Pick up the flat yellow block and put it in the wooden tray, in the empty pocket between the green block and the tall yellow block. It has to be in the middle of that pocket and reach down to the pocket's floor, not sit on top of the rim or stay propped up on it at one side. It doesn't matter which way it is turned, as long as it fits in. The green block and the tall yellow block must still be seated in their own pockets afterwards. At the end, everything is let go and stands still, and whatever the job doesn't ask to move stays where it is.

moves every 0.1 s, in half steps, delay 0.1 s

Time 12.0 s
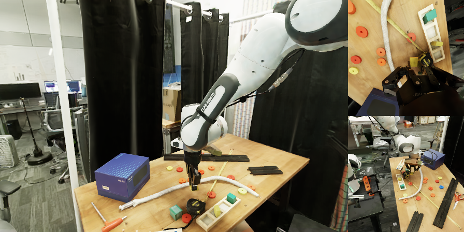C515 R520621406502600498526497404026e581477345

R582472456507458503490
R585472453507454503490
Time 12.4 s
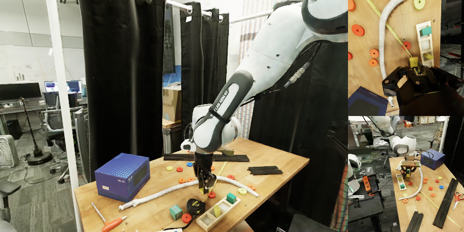C515 R531620401502600498544497410026e586473341

R569478459506462505490
R567480460506462505490
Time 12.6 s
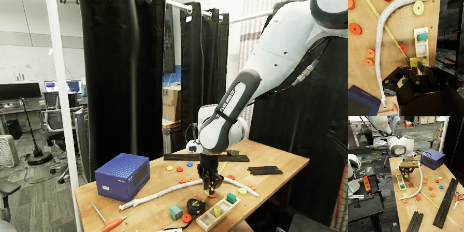C515 R536620398502600498552497415026e588472339

R552480469506472505490
R540488475507480503490
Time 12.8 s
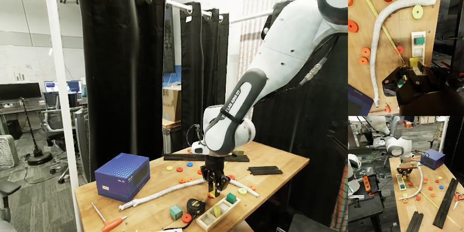C515 R540621396502600498558497419026e589471337

R529496480507488503490
R523502484507492503490
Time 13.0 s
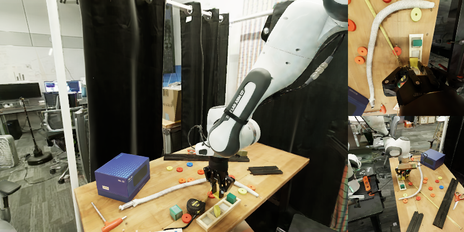C515 R542621394501600498560497420026e590470336

R521502488507494503490
R519502491507494503490
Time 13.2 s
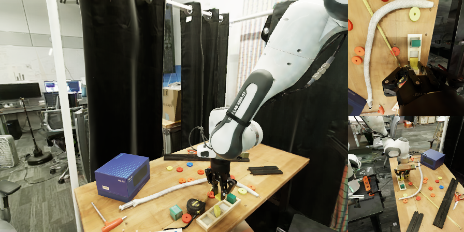C515 R543622394501600498560498420026e590470336

R518502495507494503490
R517504497507494503490
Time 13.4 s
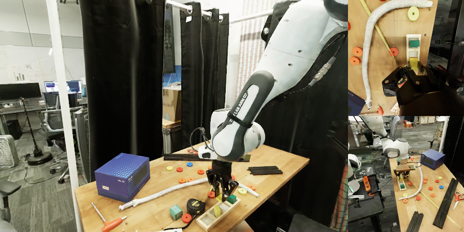C515 R544623393501600498560498420026e590470336

R517506497505494503490
R514504498505494503490
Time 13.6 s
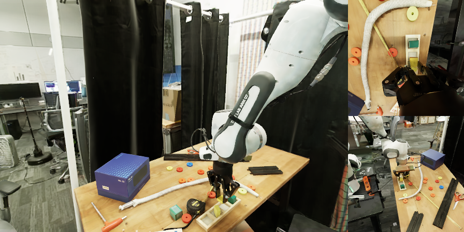C515 R545624392501600499560498420026e590470337

R511502501505494503490
R507498503505494503490
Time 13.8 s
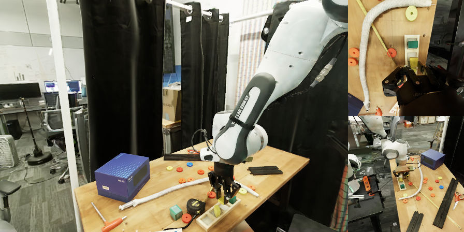C515 R545625392501600498560498420026e590470337

R506494505505494503490
R506492505506494501490
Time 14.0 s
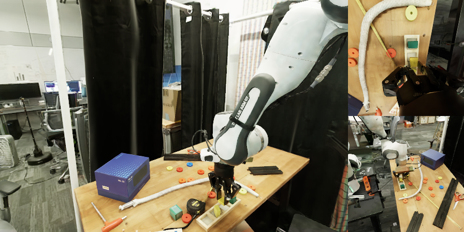C515 R545625392501600498560498420026e590470337

R505492504506494501490
R505492503506494501490
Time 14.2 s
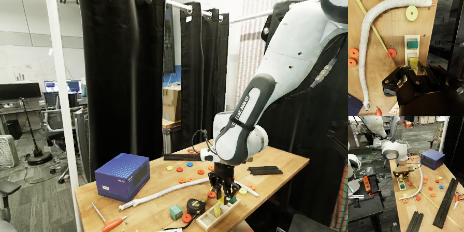C515 R545625392500600499561499421026e590471337

R504492500
R505492498
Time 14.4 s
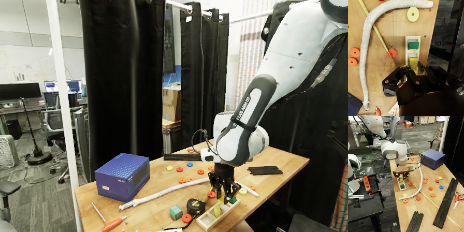C515 R546625393500600500562500422026e590470337

R503492497
R501492498
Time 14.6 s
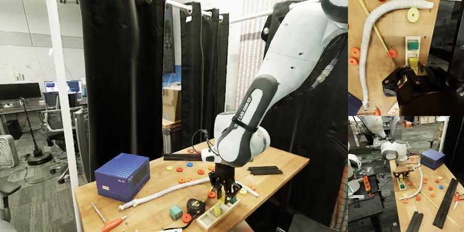C515 R546625392500600501563501422026e591470337

R499494497
R499496497
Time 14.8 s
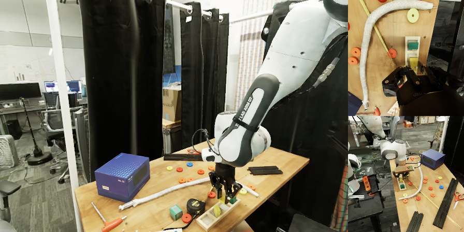C515 R546624392500600501563501422026e591470336

hold
hold
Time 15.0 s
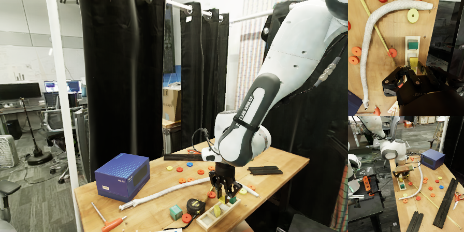C515 R546624392500600502563501422026e591470336

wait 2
R499512506499500502490
R499520513503500503490
R499530513
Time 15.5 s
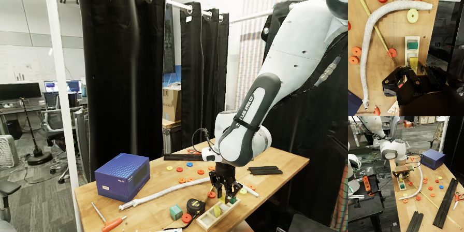C515 R546624392500600502563502422026e591470336

R498536510
R499536506
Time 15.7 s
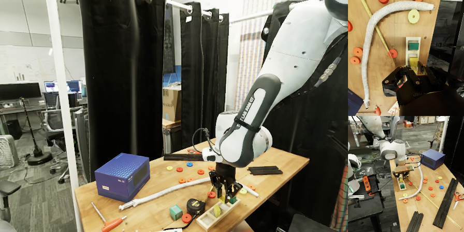C515 R546625393499600503563503423026e591470337

R497534505
R497534507
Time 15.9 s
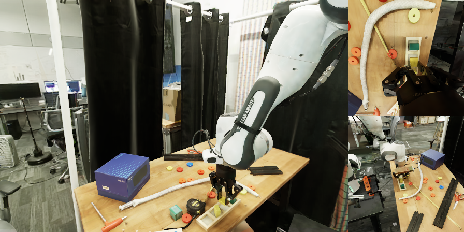C515 R546627393499600503564503423026e590471338

R497528507
R496526509
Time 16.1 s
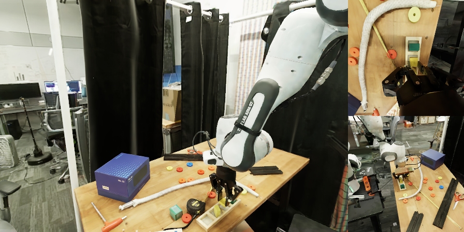C515 R547628393499600503564503423026e590471339

R494526508
R495524506498502499490
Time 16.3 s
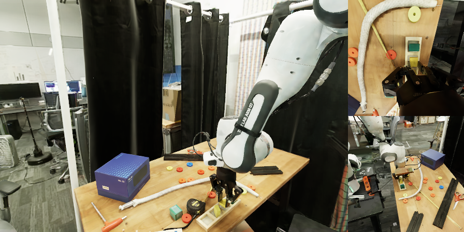C515 R547629393498600503564503423026e590472340

R497526503497502497490
R496522505
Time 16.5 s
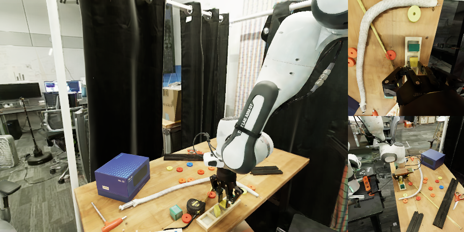C515 R547630392499600502564503423026e590472341

R495520506
R492516507
